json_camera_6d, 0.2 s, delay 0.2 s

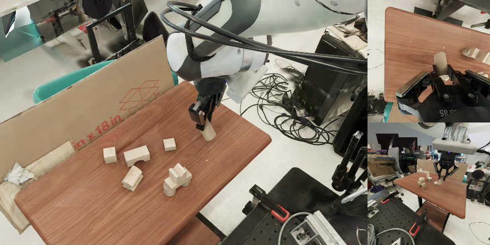R 51 -2 850, -7 72 69, -53 56 -64, 30. Camera 736, 0 -66 -75
{"arm": {"position": [0.051, -0.002, 0.850], "rotation": [0.847, 0.407, -0.342, -0.527, 0.558, -0.641], "gripper": 0.030}}

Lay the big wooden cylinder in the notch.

{"arm": {"position": [0.033, 0.016, 0.814], "rotation": [0.724, 0.236, -0.648, -0.657, 0.523, -0.543], "gripper": 0.000}}
